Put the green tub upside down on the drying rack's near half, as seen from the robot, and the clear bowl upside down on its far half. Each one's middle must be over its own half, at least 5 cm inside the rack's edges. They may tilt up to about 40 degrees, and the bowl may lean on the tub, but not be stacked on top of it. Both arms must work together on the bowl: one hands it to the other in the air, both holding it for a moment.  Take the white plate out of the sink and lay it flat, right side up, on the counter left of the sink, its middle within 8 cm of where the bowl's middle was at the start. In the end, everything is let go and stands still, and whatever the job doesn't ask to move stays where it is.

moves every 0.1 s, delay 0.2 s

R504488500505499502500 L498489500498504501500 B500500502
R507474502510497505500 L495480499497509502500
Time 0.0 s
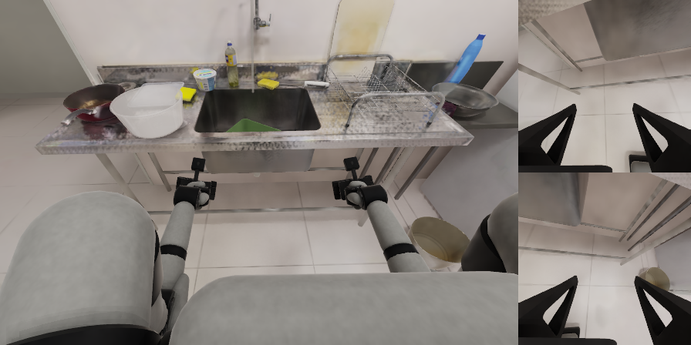C546 R586660386513566574598478503089e576606268 L441658385486566573598522499089e454605268

R514456501516496509500 L490461500496515503500
R517444499519495511500 L487452499494518504500
R513438497520495512500 L484446500494520505493
R507439496519495512500 L485445500493521505493
R504439497516494515494 L485446498493521506493
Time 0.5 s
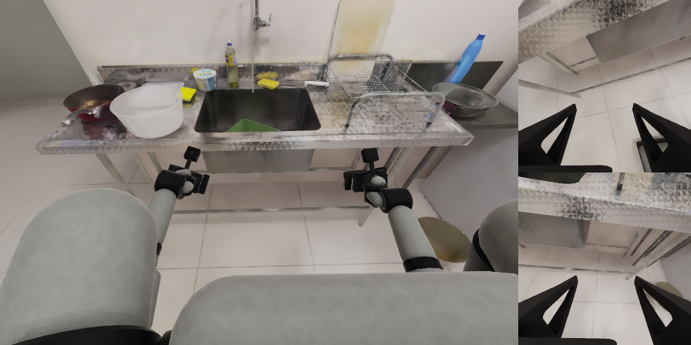C546 R591637386498545589600493505089e579607260 L437641384501572569593524473086e438596268

R505438499513494517494 L484445498493521506500
R507436500507498516495 L484446497493521505495
R504436499503501515500 L484446497493521505500
R501431497501505511500 L485445498493521505495
R502430493500509507500 L485445498493520505500
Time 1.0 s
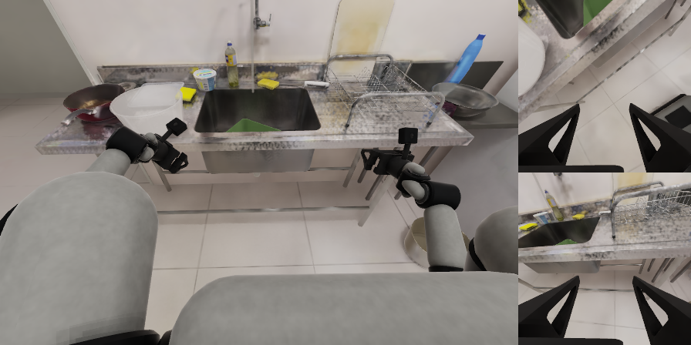C546 R594610384484528594597521511082e578608258 L431615383520581555575524438076e419573270

R498434490500510504500 L482449498493518505500
R498437488500510503500 L483452498494517505500
R499453491500508503500 L486465498496512504500
R500465495502506502500 L489475499497507503500
R500483497 L495490498498504502500
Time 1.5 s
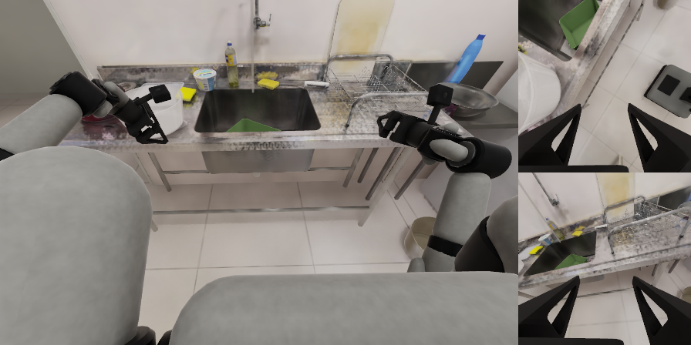C546 R594583380496531595596528495082e573607267 L427592382530587539551520417073e413553273

R501492498 L496500498
R502497499 L497502498
R502497499 L497503498
R502496499 L497503498
R501496500 L497503498
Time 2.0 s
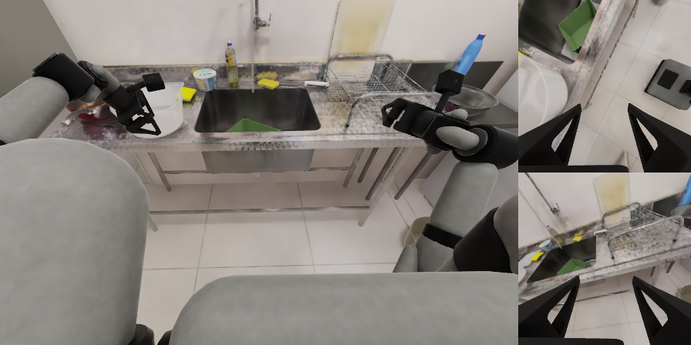C546 R593577379499530595595529492082e570606272 L426587383530588537547520414073e413549274

R500498500 L497502498
L498501499
hold
hold
hold
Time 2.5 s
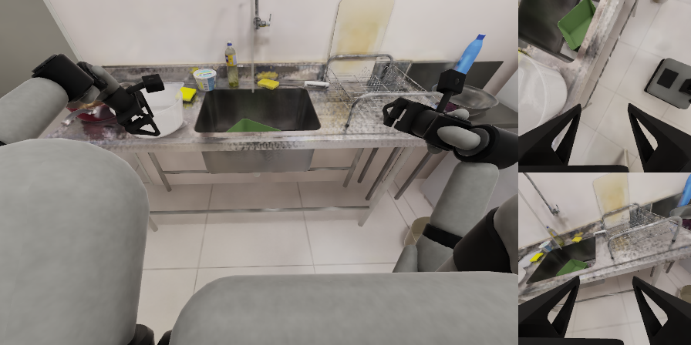C546 R594577379499530596595529492082e569606273 L425588382529589536546520414073e413549274

hold
B505501500
B509503501
B514505501
B517506501
B518507501
B518507501
B518507501
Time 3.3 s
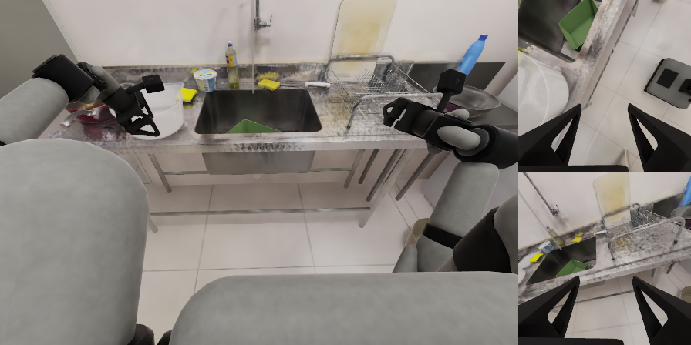C545 R592574379500530596595529491082e567603272 L424585383530589536546519413073e410546275

B518507501
B518507501
B518507501
B518507501
B518508501
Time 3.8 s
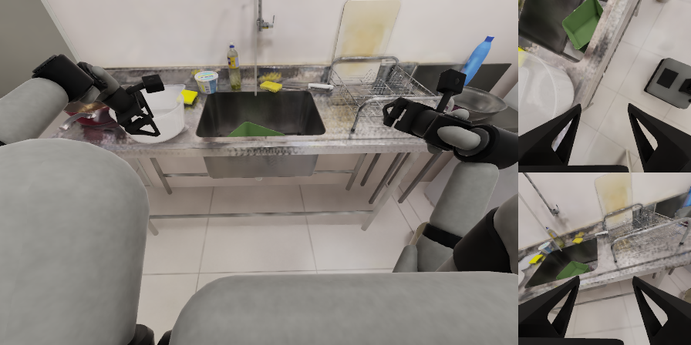C546 R590576377499530596595529492082e565605270 L421587380529589536546519414073e408548272

B518508501
B518508501
B518507501
B518507501
B518507501
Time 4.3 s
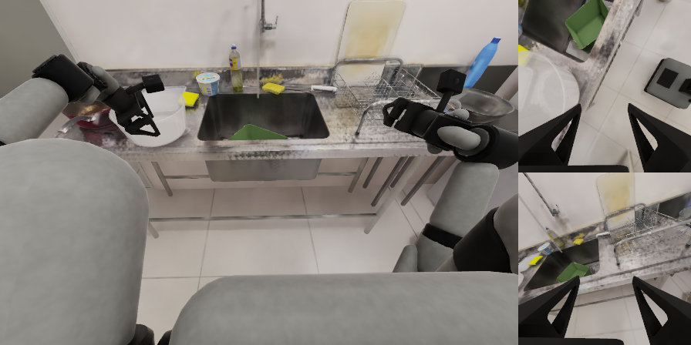C546 R591574378499530596595529492082e566603272 L422585382530589536546519413073e410546274

B518507501
B518507501
B518507501
B518507501
B518507501
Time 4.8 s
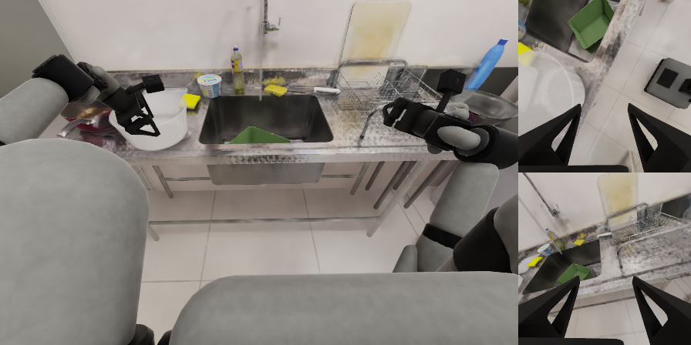C546 R593576378499530596595529492082e569605272 L424587381529589536547519414073e412548273

B518507501
B518507502
B518507502
B517507501
B517507501
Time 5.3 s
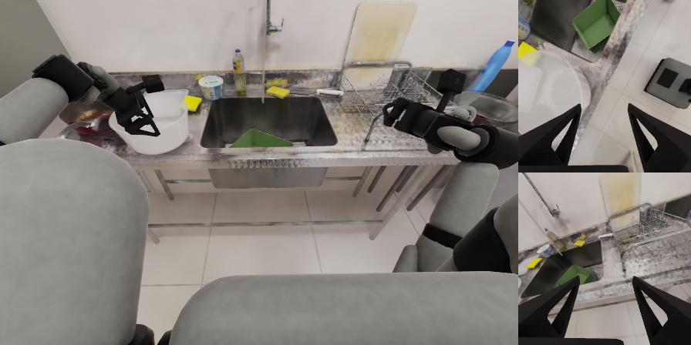C546 R590576382499530596595529492082e566605275 L422587385530589536546519413073e409548277

B517507501
B518507501
B518508501
B518508501
B518508501
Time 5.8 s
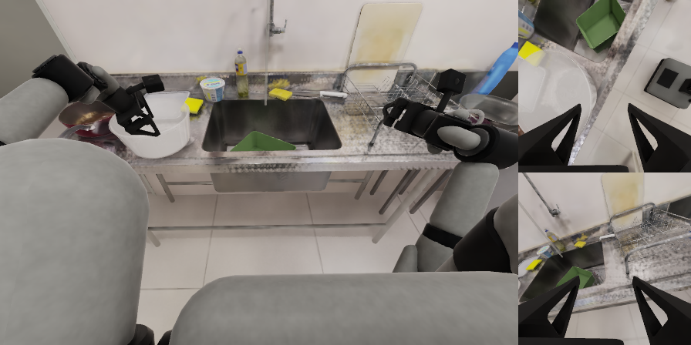C546 R594575377500530596595529491082e569604270 L425586381530589536546519413073e412547273

B518507501
B518507501
B513505501
B509504501
hold
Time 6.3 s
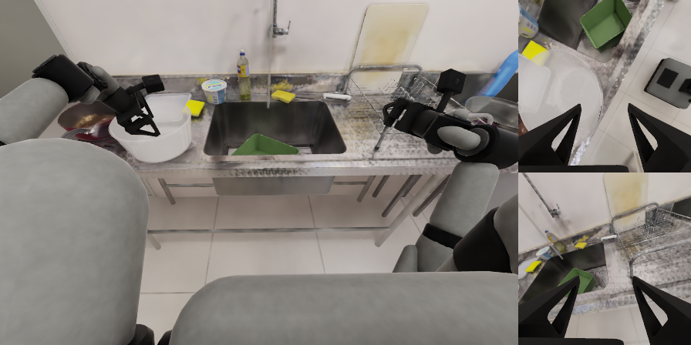C546 R593575377499530596595529492082e569604269 L424586379529589536547519414073e413547270

hold
hold
hold
hold
L499516503500500500483
L498531506500500500483
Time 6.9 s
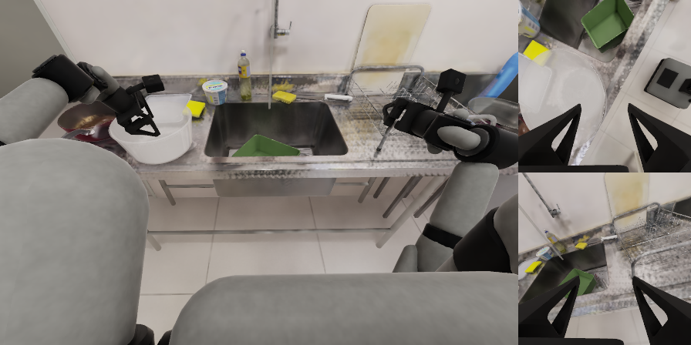C546 R593575376499530596595529492082e569604269 L425586378529589536547519414073e413548270

L498542507499499499480
L500542507499500499489
L500531507501500499494
L500523507
L500512505501500500460
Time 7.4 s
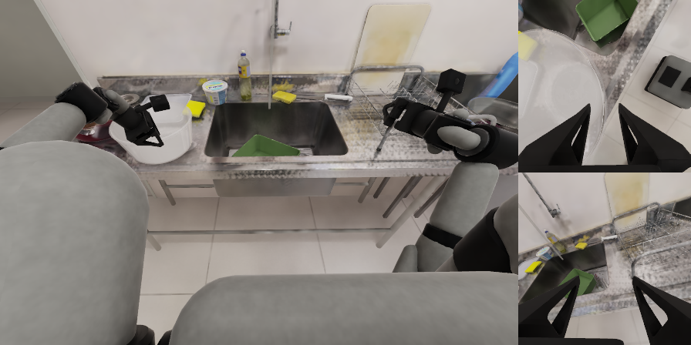C546 R593575376499530596595529492082e569604269 L423601380529589534547518413044e415554272

L501504502501500500460
L502499502501500500471
L501499502501500500491
L500498502501500500495
L501498502501500500495
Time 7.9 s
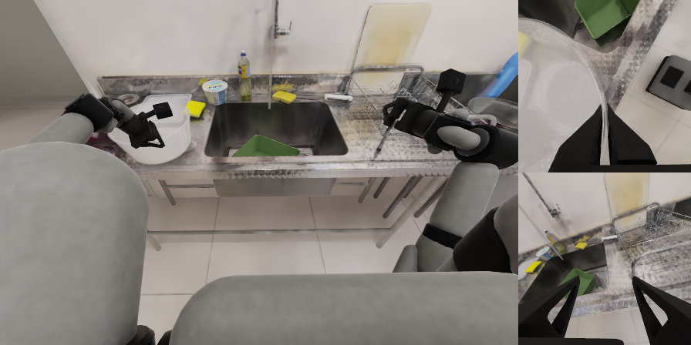C546 R593575376499530596595529492082e569604269 L423606381529589534547518414005e416556273

L501498502501500500495
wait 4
L500487500
L500475500
L503453500501502502495
L503434502502503504495
R498503510501496495500 L514443505506510510495
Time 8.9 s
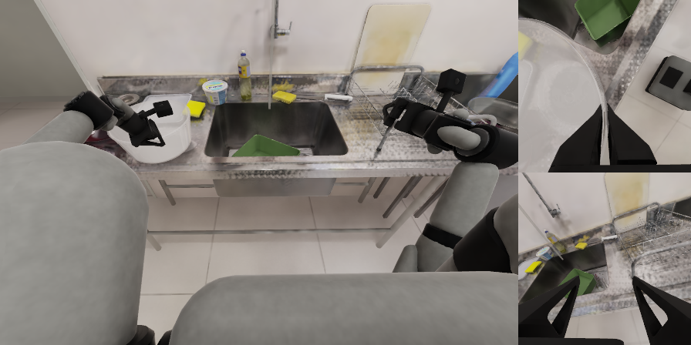C546 R593575376499530596595529492082e570604269 L424603381529589534547518413005e416555273

R495507519502493491500 L523465505507516516495
R488514532504489483500 L530489502506519518495
R485516539506486478500 L530498501505518517495
R481520536505485477495 L529496503507518518495
R482518531506486476495 L529490506509518518495
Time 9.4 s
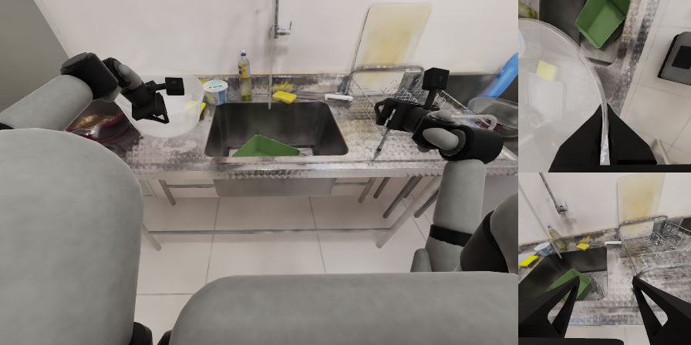C546 R589578387491523597599510507082e580601267 L435587382516592536517533407005e415546274

R474511523508486476500 L531487507509518517495
R471512516508486476500 L531490506508518517495
R466512507508487476500 L531491506508519517495
R463512501507488476500 L532491506508519517495
R459510493508488476500 L532491507508518517495
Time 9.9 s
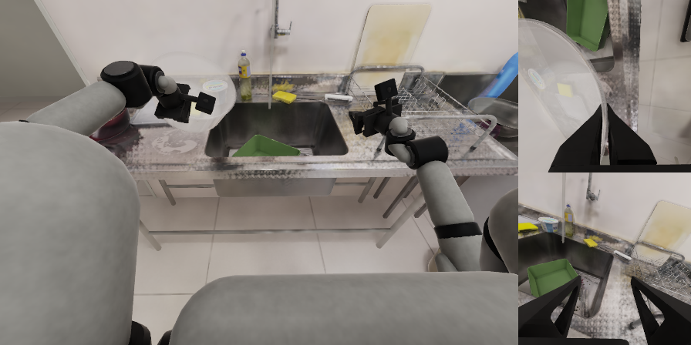C546 R577584397478516596592471526078e592595266 L448586384501590543479543412005e417546276

R458510488508488475500 L533489507509518517495
R457510485508489475500 L534489506508519517495
R455508484508489475500 L534490506508519517495
R459507488507489475495 L531490507508517516495
R463504492507489475495 L530490506508517516495
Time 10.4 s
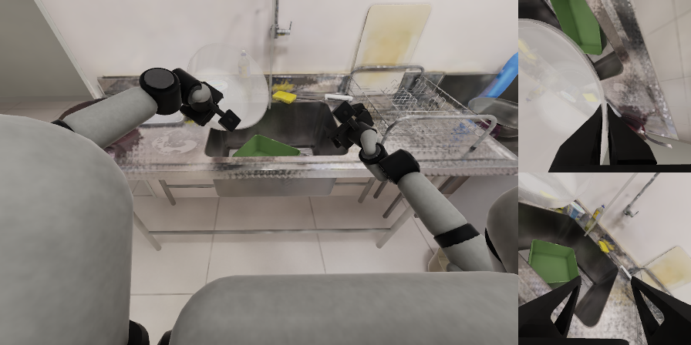C546 R557592396465515592565432535078e599593268 L465588391490583555439539431005e421548285

R469504497507488475500 L522491505506512511495
R472507501507487475500 L514492504504508507495
R478509502507487475500 L505493504503503504495
R477508501507487476500 L501495503
R478507499508487476500 L498496502
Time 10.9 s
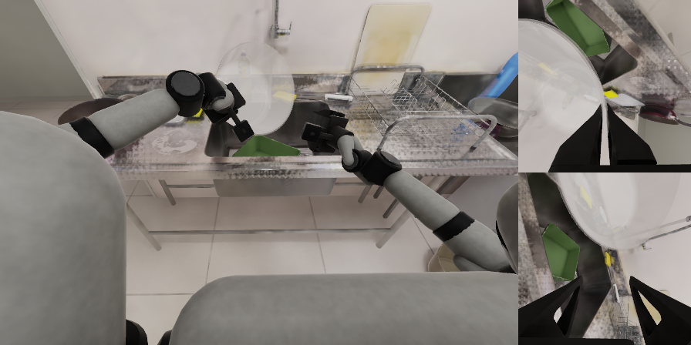C546 R540595393453519586523408533073e602586273 L476586393488576564418529450005e424548289

R478507496508487476500 L497496502
R478507494508488477500 L497496502
R480507493509488478500 L497496502
R486506494506491484500 L497496502
R491504497504495489500 L498498501
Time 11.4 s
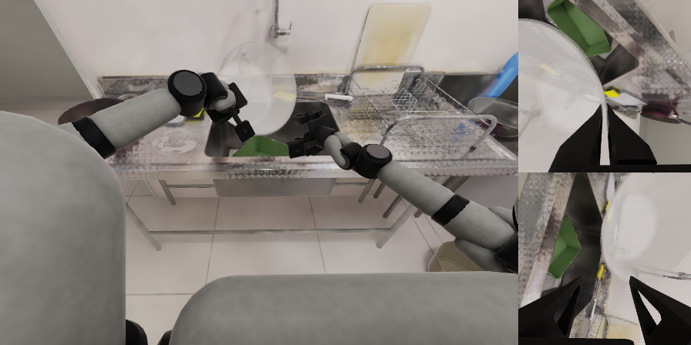C546 R528597392443527578478404517073e603579280 L477586393488575565418529451005e425548289

R497504499502498494500 L498499501
R499505499499499497500
R500506499
R500505499
R500505499
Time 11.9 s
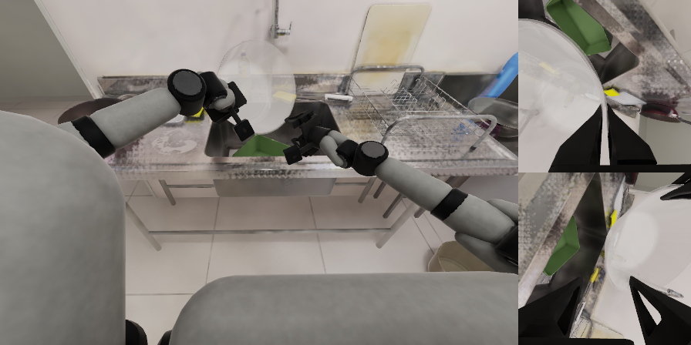C546 R525597391442529576466407510073e603577282 L476585393487575565418529451005e425547289

R500505498
R500503499
hold
hold
hold
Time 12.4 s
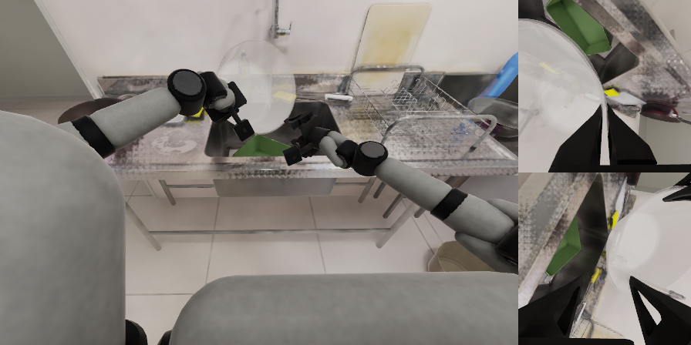C546 R524598390442531575465407511073e601577283 L476585393487575565418529451005e425547289

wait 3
R493505511500500500488
R485509522500500500488
R478507528501499501486
R474503527501498501492
R478501526502499501489
R479500522502499502493
R481500518501499502490
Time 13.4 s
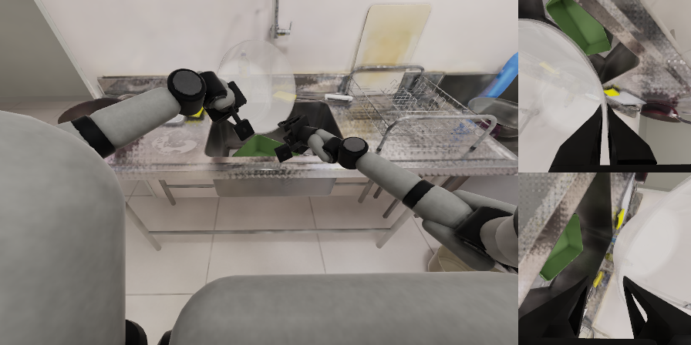C546 R519605401443534575462408513051e592579290 L476585393487575565418529451005e425547289

R484499516501499501493
R490495510502500501460
R496493505502500502460
R500497502501500501475
R503502501500501500495
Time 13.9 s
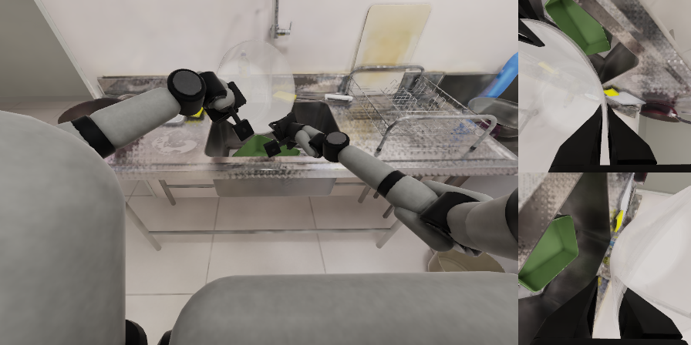C546 R511606408441532574463408510015e583579297 L476585393487575565418529450005e425547289

R503502501500501500495
R503502501500501500495
R503502501
R503502501
R503502501
R503502501
R503502500
R503502500
R502501501
R502501501
R502501500
hold
R502500501
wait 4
L500499500500500500520
L500499500500500500520
L500500500500500500515
R490489499 L501508496
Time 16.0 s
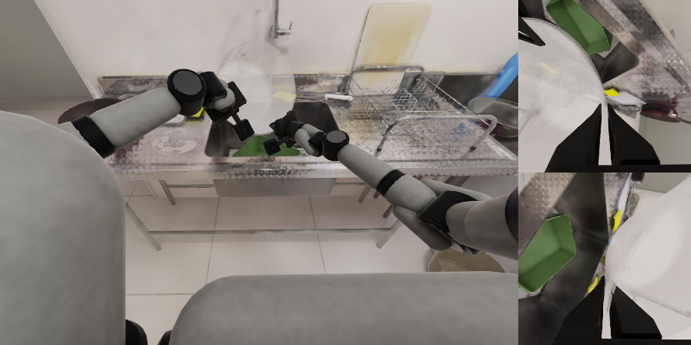C546 R514608409443533575462408512005e582579297 L476583394487574566418530451022e425547289

R487485500502498502495 L501508496
R490488500502498502495 L501507497
R495494499 L501505498
R498499499 L505496488500500500516
L509490478500500500516
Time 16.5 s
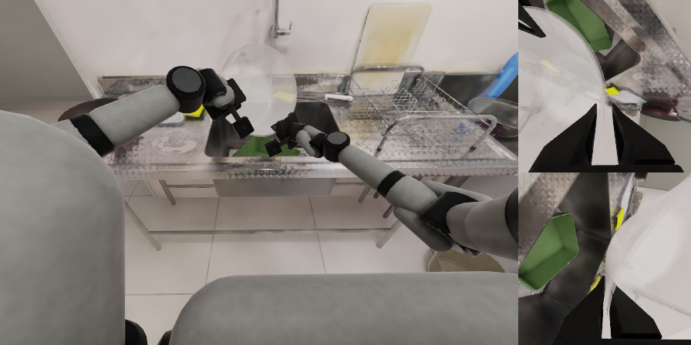C546 R512607409442532575463408511005e582579297 L476583394487574566418530451023e424546288

L512483462498498498519
L508480453497495495512
R507495497500500506495 L503488471495491489506
R516489494500500512495 L495499494493486484500
R532478492500501520495 L489505507492482482500
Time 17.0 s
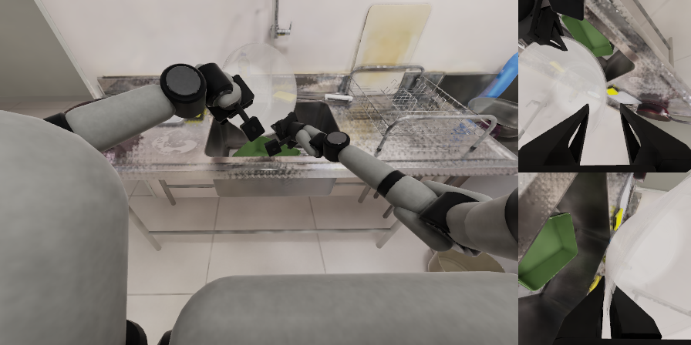C546 R512606408441531574465407511005e583579296 L483576379491575565422535448048e420543284

R544477490499502525495 L495505507492483482500e504504505
R545477488498500527495 L494505505492484481500e502503503
R541479487497499527495 L491502504494485481500
R539477488497498527495 L489499503495485480500
R538476489498497527495 L486504500493486480500
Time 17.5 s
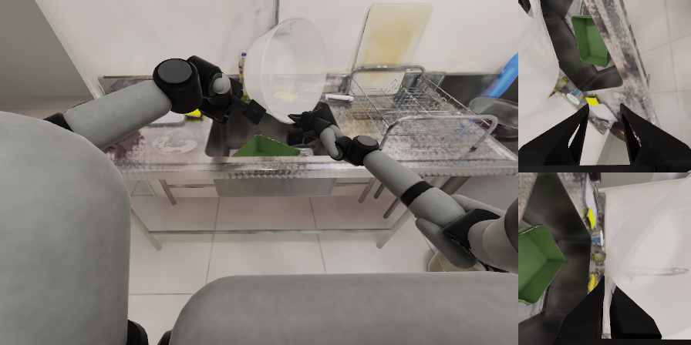C546 R528590399432503574510401513005e590580285 L477575376501585553459549423049e419544279

R538476492498497527495 L482507497492486480500
R539478493497497527495 L479504497493486480500
R537479493498496527495 L477503495493487479500
R535480493499496527495e495508498 L477503493493489479500
R536480494500496527495e493508499 L474504493493489479500e488503481
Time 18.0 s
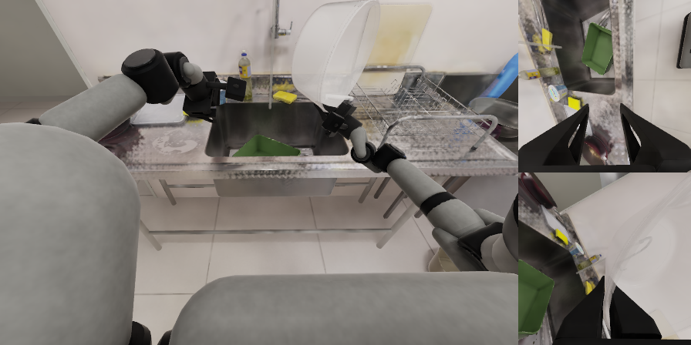C546 R544576395433473570552416517005e594582281 L470575376520586546494548413049e416547275

R533479493501496528495 L473504492492490478500e489503480
R534479493501497527495 L468502490492490478500
R536475492502498527495 L466502489492489478500
R537476491502498527496 L467505481491489479500
R535477489502498527496 L465507477490489479500
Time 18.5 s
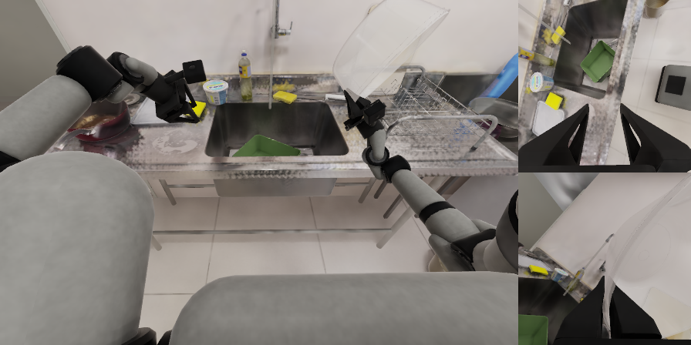C546 R565563392455440566588456521005e592585280 L456573372548576543530532410049e411553264

R533479489502497527496 L464511470490486481500
R532481489502497526496 L466515464490484481500
R530485489502496526496 L474517462491485481500
R528486490503496526496 L479516464492486481500
R527488491503497526496 L485511475494490486500
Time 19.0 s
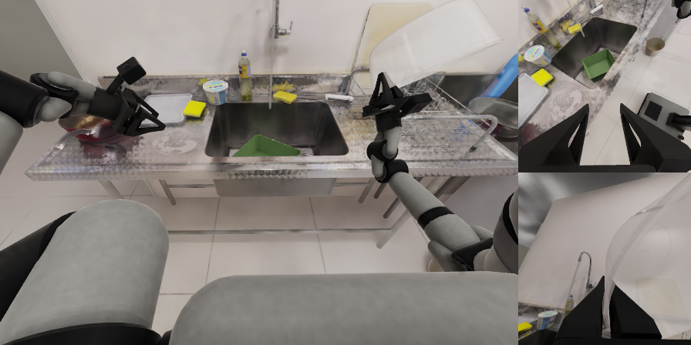C546 R582555392486424564597501523004e593590281 L440575364558565549557510419049e411566256

R526487491504497526496 L491504485497494490500
R524488492506497526496 L499500492499498495500
R525491494506498527496e481513501 L500498497
R523492494507498527496e477512504 L504499498
R522492494508498527496 L502499499
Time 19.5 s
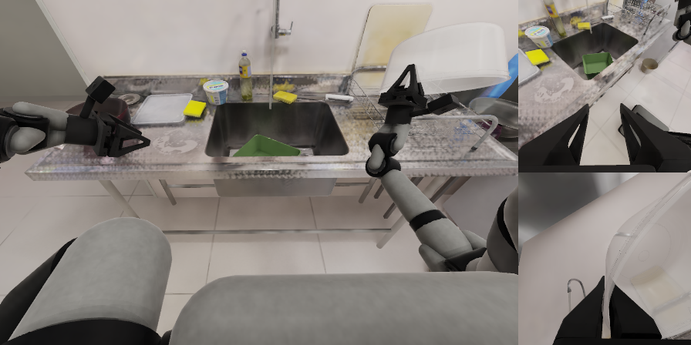C546 R595548384521422559585545529004e589591275 L432577351561558554569494428049e415575243

R522494494509500525496 L502499499
R522493494510501524496 L502498499
R516492495508501517496 L502498499
R509491496506501511496 L502499499
R505494497504501504496
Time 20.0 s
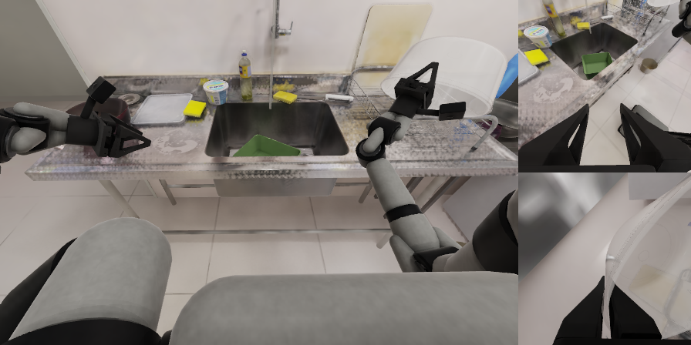C546 R606546383555433551556574537004e578595278 L432577351561558554569494428049e415575243

R502496498
R500496498
R501496498
R501496499
R501496498
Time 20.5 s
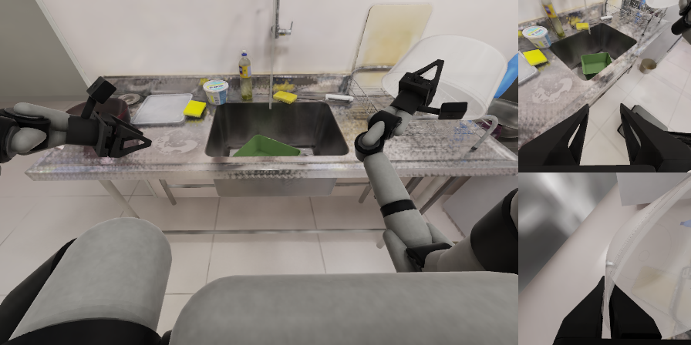C546 R608545382560436548551577539004e576595280 L433577350562557554569494428049e415575243

R500497499
hold
hold
hold
hold
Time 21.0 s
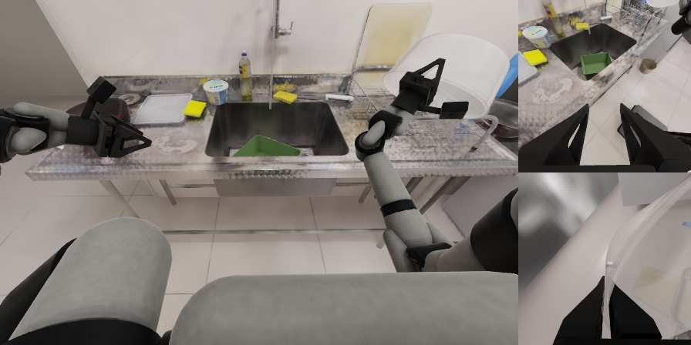C546 R608544382559435547552576540004e576595281 L433577350562557554569494428049e415575243

B505500500
B510499500
B515499500
B518498500
B519498500
B519498500
B519498500
B518497500
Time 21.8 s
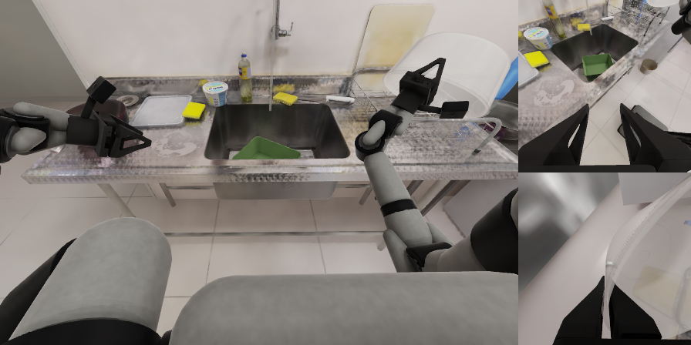C546 R611544384559434547552575540004e579595283 L436577354562557554569494427049e418575246

B518497500
B518497500
B519498500
B519498500
B519498500
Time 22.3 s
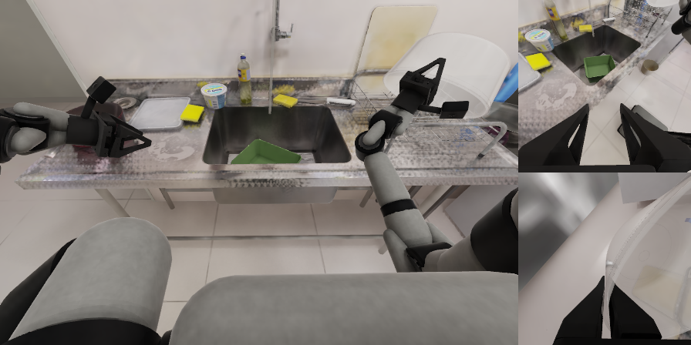C546 R608545385559434547552575540004e576596284 L433577354562557554569494428049e415576246

B519497500
B519497500
B519497500
B519497500
B519498500
